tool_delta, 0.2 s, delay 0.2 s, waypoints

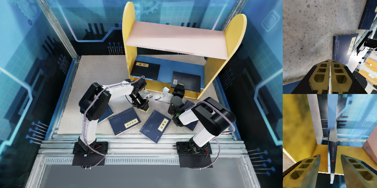R 244 709 459, 37 6 93, -2 -100 7, 45. L 25 808 342, 49 80 -36, 66 -61 -45, 0. Camera 849, 0 86 50, 100 1 0

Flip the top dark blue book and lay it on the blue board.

R500503500498498503501 L499500500500500501500
